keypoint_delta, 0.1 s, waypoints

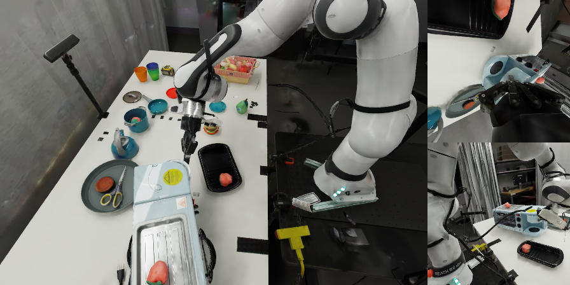R -102 652 442, -13 68 -72, 42 -62 -66, 0. Camera 823, 0 78 63, 100 0 0

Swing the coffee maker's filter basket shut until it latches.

R496499482492499501492499500
